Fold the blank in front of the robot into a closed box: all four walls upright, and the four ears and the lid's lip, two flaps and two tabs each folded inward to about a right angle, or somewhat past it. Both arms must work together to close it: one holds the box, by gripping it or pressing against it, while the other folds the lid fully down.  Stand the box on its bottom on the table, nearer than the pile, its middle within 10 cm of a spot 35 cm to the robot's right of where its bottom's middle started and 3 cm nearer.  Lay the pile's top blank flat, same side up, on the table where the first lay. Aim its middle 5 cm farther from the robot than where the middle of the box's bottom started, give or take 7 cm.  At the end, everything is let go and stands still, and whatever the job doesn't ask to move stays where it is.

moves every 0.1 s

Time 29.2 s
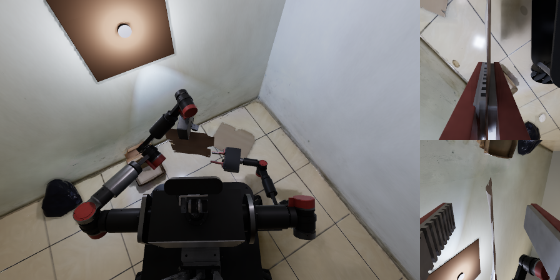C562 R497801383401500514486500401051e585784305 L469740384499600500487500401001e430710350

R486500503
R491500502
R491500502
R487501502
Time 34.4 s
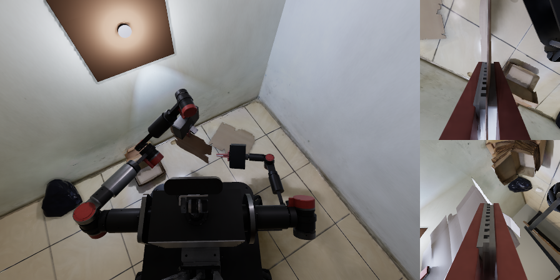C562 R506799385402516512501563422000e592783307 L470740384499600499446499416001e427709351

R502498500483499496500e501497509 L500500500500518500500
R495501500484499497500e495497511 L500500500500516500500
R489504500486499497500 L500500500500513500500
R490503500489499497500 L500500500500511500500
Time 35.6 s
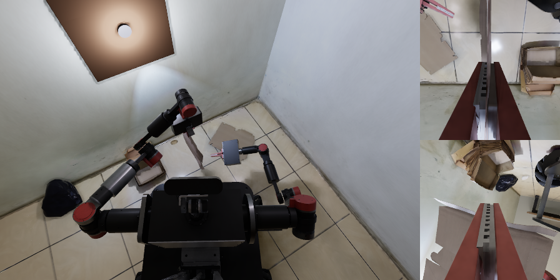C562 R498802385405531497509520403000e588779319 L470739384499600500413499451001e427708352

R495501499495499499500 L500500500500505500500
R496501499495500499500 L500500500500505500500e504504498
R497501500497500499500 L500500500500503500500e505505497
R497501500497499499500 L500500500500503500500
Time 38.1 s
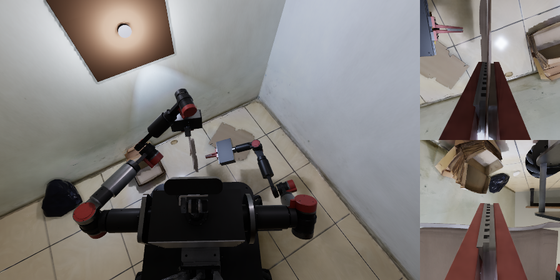C562 R489803383407534488513500401000e581775325 L470740385499600500402499482001e427708352

R486501499500499500500 L497500503
R486501499 L497500503
R486501499500499500500 L498500503
R486501499 L498500503
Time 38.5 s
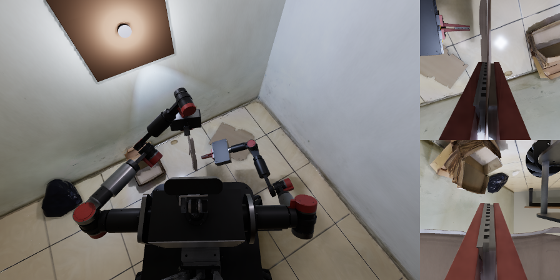C562 R483804382407534486514499401000e577775326 L468740386499600500402499482001e426708352

R488501499501499500500 L497500503
R488501499 L498500502e504503498
R487501499 Le505504497
R486501499500499500500
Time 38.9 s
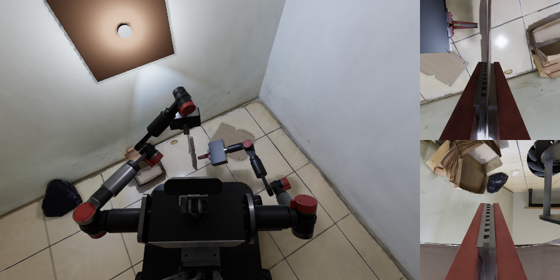C562 R478805381407534486515500401000e574774327 L468739387499600501402499482001e427708351

R486501499
R486501499500499500500
R486501499
R486500499500499500500
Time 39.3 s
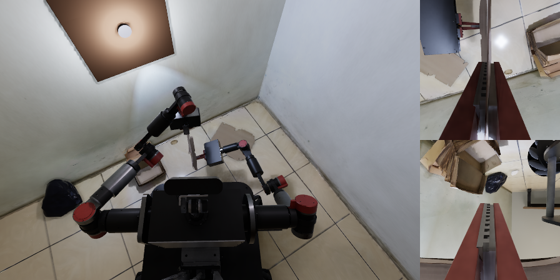C562 R472805381407534484517499401000e570773328 L468739387499600501402499482001e427708351

R488501499
R494494500
R498488500
R500487500
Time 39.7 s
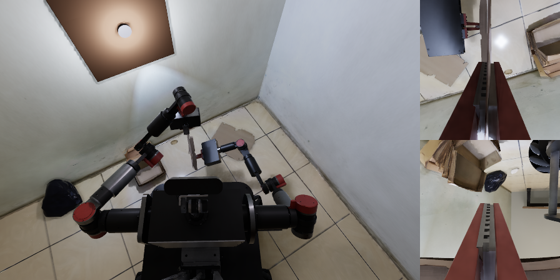C562 R469802380407534484517500401000e568772329 L468739387499600501402499482001e427708351

R500493500
R500495500
R500493500
R500496500
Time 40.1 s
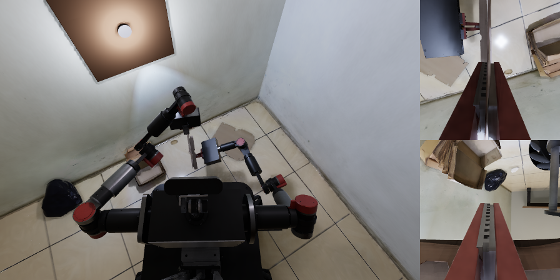C562 R469800380407534484517500401000e569772329 L468739387499600501402499482001e427708351

R500499500
R500505500
R500511500
R500513500
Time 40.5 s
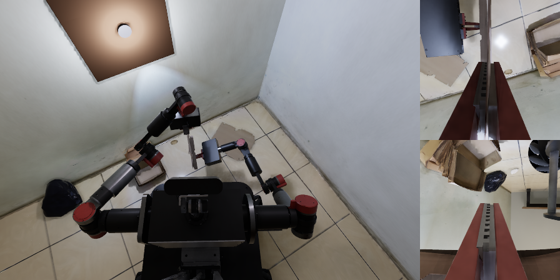C562 R470803380408535484517500402000e569772329 L468739387499600501402499482001e427708351

R500508500
R501503495500499500500
R503501489501498499500
R504501487 Le504503498
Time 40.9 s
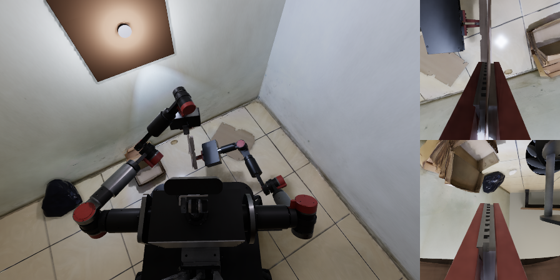C562 R470803378408535483518501402000e569773327 L468739387499600501402499482001e427708351

R503501486500499499500 Le504503498
R503501486500498499500
R504501487500498499500
R503501487500499498500
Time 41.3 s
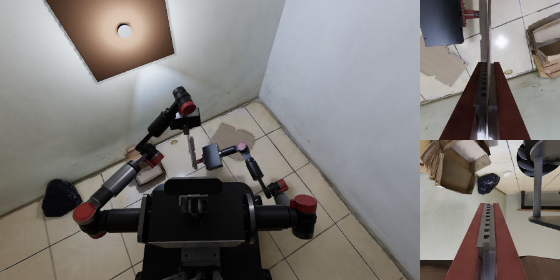C562 R471804372409536481521500402000e572776324 L468739387499600501402499482001e428709351

R502501488e499505490
R503501488500498499500e498505490
R503500487
R503500487500499499500
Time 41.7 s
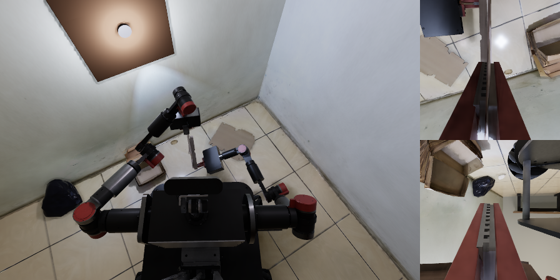C562 R473804366410538479523500403000e572778320 L468739387499600501402499482001e428709351

R503501487501498499500
R503501486
R503501486500499499500
R504501487500498498500
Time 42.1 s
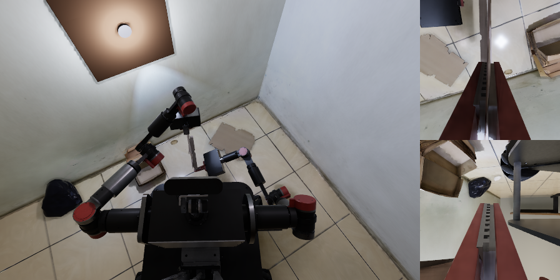C562 R474804361411540477525501403000e574780316 L468739387499600501402499482001e428709351

R503500489
R501494495
R500489499
R500487501
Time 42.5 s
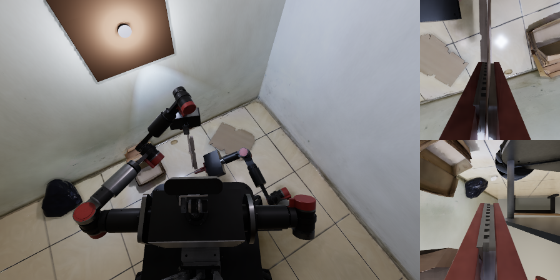C562 R475802358412540476526500403000e575780315 L468739387499600501402499482001e428709351

R500486501
R500488501
R500488503
R500488505
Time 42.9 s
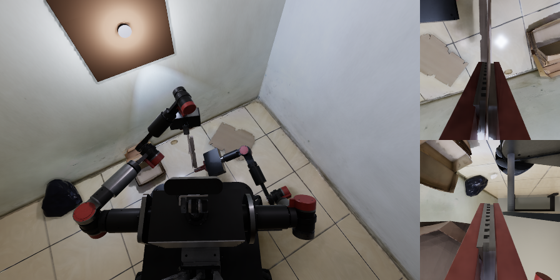C562 R475797359412541476526500404000e575780317 L468739387499600501402499482001e428709351

R499490505
R499493507
R499496509
R499498505
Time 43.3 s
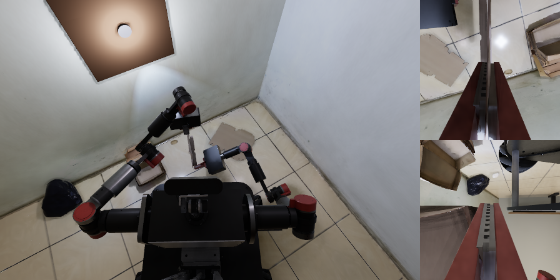C562 R475794362412541476526500403000e575778320 L468739387499600501402499482001e428709351

hold
R506500500
R512500500
R514500500
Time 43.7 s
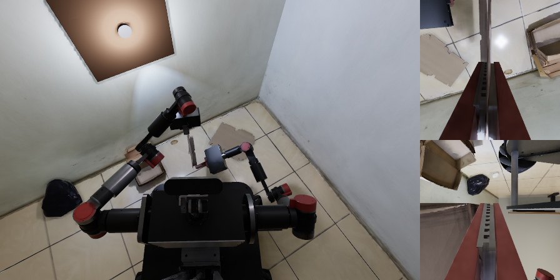C562 R477794362412541476526500403000e576778320 L468739387499600501402499482001e428709351

R514500500
R514500500
R514500500
R514500499
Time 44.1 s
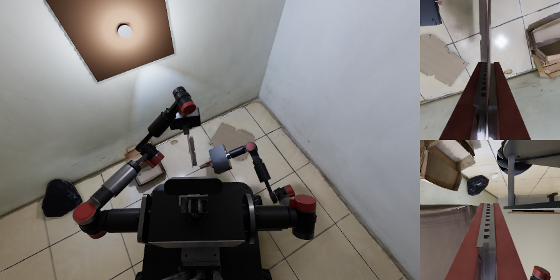C562 R484794362412541476526500403000e580779319 L468739387499600501402499482001e428709351

R513500499
R507502506500502500500 L501500498500502500500
R502504512500504500500 L501500495500504500500
R500504513500504500500 L501500494500504500500
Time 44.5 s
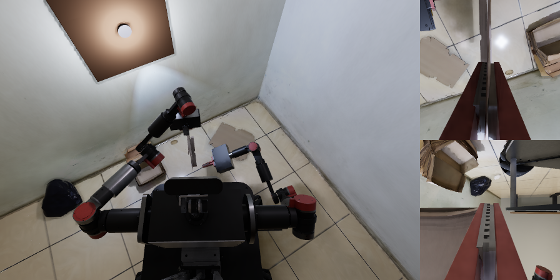C562 R486795365411541479523500403000e582779319 L468739386499600500401499485001e428709351

R500504513500504500500e494500500 L501500495500504500500
R500504514500504500500e494500500 L501500495500505500500
R500504514500504500500 L501500494500505500500
R500503510 L500500496
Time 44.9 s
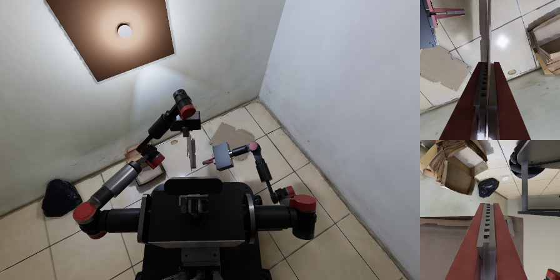C562 R486797370410541484518499402000e580779319 L469739383499600501400499492001e429711351

R500503509500503500500 L500501496500503500500
R499504512500504500500 L501501495500504500500
R499504513500504500500 L501500494499504500500
R500504513500504500500 L501500494500504500500
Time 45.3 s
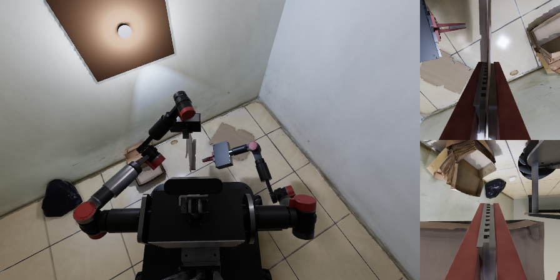C562 R486799375410541489512499401000e580779319 L469739381499600500400499497001e429712350

R500504514500504500500 L501500495500505500500
R500504514500504500500 L501500495500505500500
R500503510501503500500 L501500496
R500503509501503500500 L501500496500503500500e496500502
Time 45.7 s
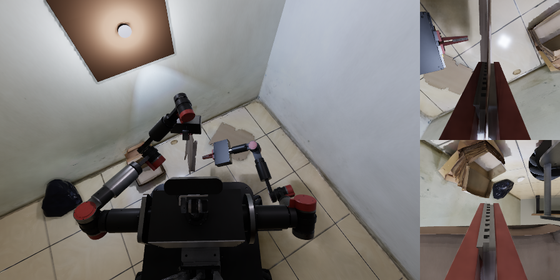C562 R486800381409541494507500400000e579778320 L470739379499600500400499504001e429713350

R500504512500504500500 L501500495500504500500e495499503
R500504514500504500500 L500500495500504500500
R500504514500504500500 L501500495500504500500
R500504513500504500500 L501500494500504500500
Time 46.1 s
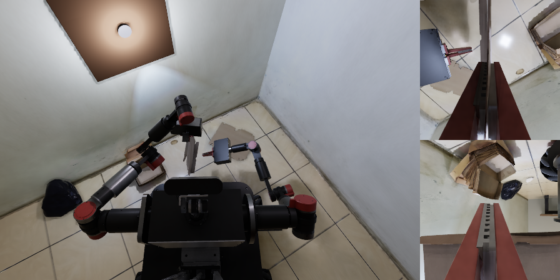C562 R485802386409541499501500400000e578778321 L470739377499600501400499509001e428713351

R500504513500504500500 L501500494499504500500
R500503510500503500500 L500500496499503500500
R500503510500503500500
R500504512500504500500
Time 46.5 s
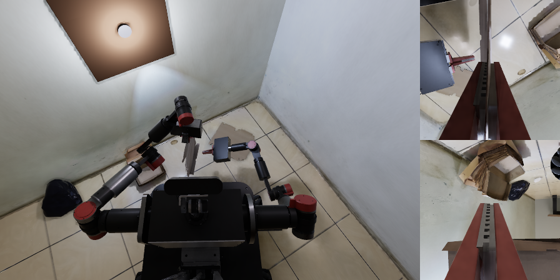C562 R485804391409541504495499400000e577777322 L470739376499600500401499513001e428714351

R500504514501504500500
R500504514501504500500
R500504513500504500500 Le495498503
R500504513500504500500 Le494498503
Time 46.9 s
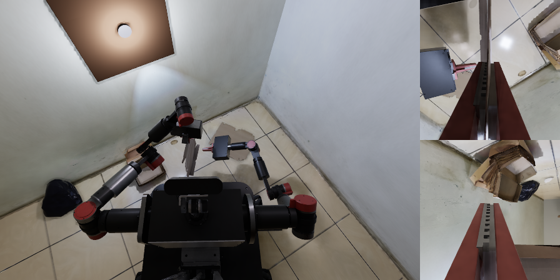C562 R485806397409541510489500401000e576777323 L470740375499600499401499514001e428714351

R500503510500503501500
R494500505
R488498503
R486497503
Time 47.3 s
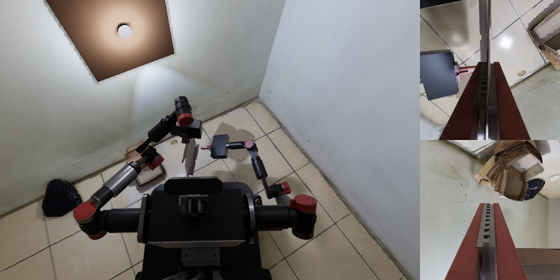C562 R482805400409540512487500401000e573776324 L470740375499600499401499514001e428713351

R487497503
R487497502
R488497502
R494493501
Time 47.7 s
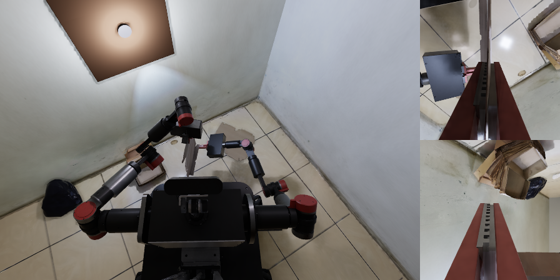C562 R477804400409540512487500401000e570774325 L470740375499600499401499514001e427713351

R498488500
R499486499e496500498
R500486499e496500498
R500489500
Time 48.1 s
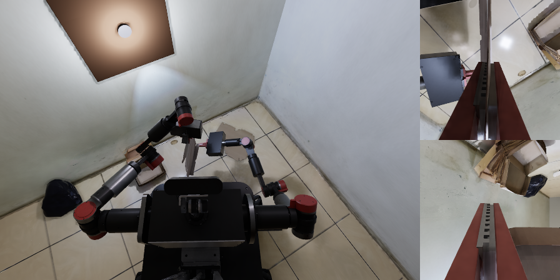C562 R477798400409541512487500401000e569774325 L470740375499600499401499513001e427713351

R499489497
R499488495
R500490496
R499494494
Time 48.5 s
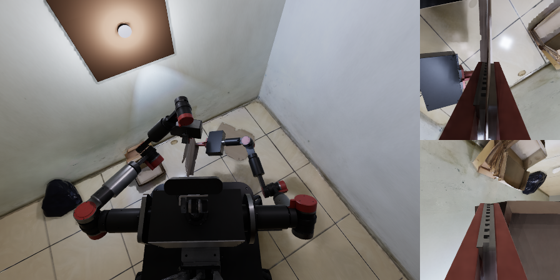C562 R476793399409540512487500401000e570775324 L470740375499600499401499513001e427713351

R499496492
R499498495
R500500498
R504500499
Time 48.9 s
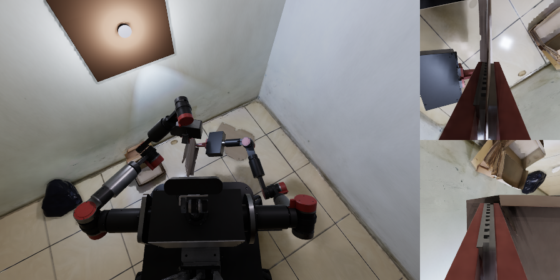C562 R476793397409540513486500401000e570776323 L470740375499600499401499514001e427713351

R508500500
R509500500
R508500500
R507500500
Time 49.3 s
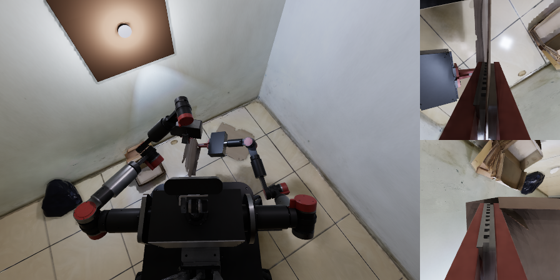C562 R479793397409540512487500401000e572776323 L470740375499600499401499514001e427713351

R506500500
R506500501
R505500500
R505500500
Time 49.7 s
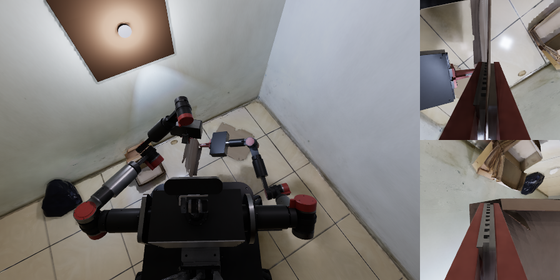C562 R482793397409540512487500401000e573776323 L470740375499600499401499514001e427713351

R504500500
R504500500
R503500500
R503500500
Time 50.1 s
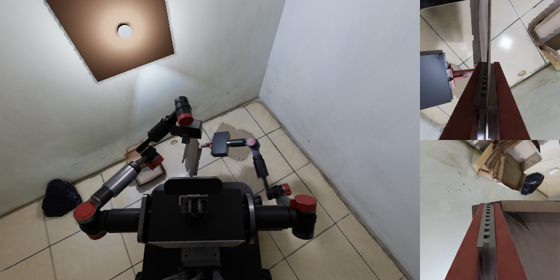C562 R483793397409540512487500401000e574777322 L470740375499600499401499514001e427713351

R503500500
R503500500
R503500500
R503500500
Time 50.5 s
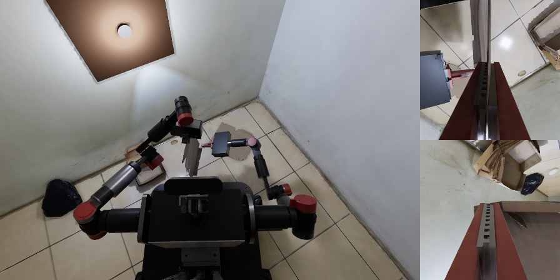C562 R484793397409540512487500401000e575777322 L470740375499600499401499514001e427713351

R503500500
R503500500
R503499500
R503499500
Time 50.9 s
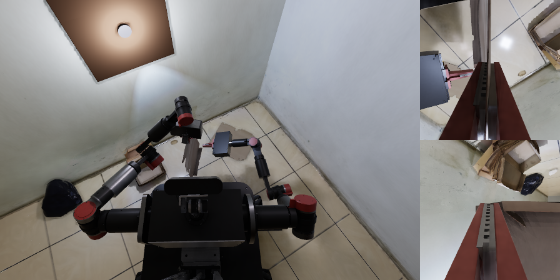C562 R486793397409540512487500401000e576777322 L470740375499600499401499514001e427713351

R502500500
hold
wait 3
R499497498504499499540
R498494496507497498540
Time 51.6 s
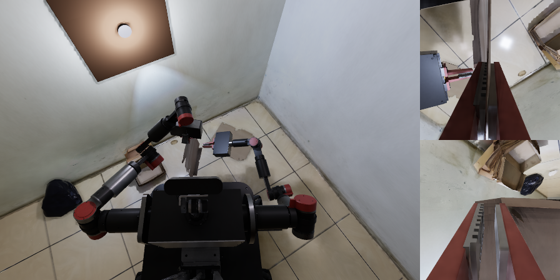C562 R486792396409540513488504401014e576777322 L470740375499600499401499514001e427713351

R498493495508496498532
R497493495508496498520
R497494494507496499507
R497493494507496499500
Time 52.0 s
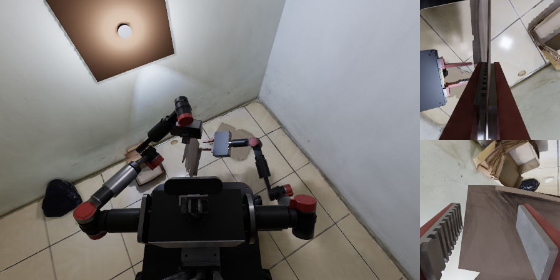C562 R485789394409540512494516401040e577777322 L470740375499600499401499514001e427713351

R495498498504498499500
R493503501
R493504502
R493503501
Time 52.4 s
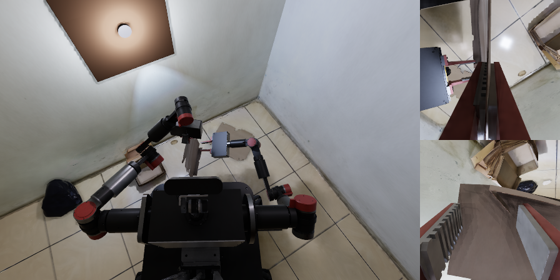C562 R483790394409541511496518402040e576777322 L470740375499600499401499514001e427713351

R494502501
R497501503
R500500505
R500500503
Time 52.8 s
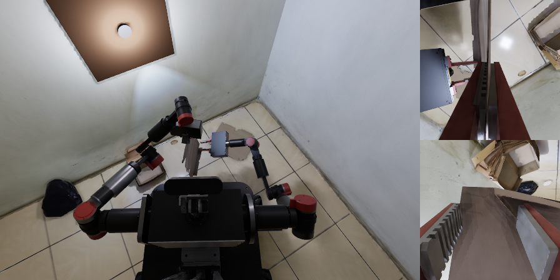C562 R481790395410541511496518402040e575777323 L470740375499600499401499514001e427713351

R499498503
R499496505
R500497505498501500500
R501499504496502501500
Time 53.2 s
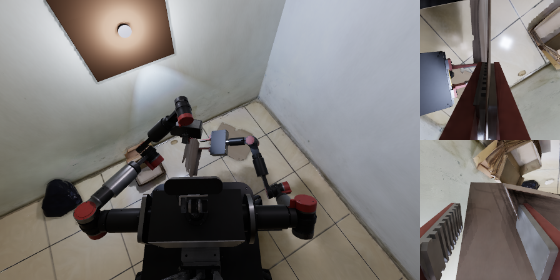C562 R481790396410541512495516401040e574776324 L470740375499600499401499514001e427713351

R501501503496502501500
R500501503496502501500
R500500503495502501500
R501500502496502500500
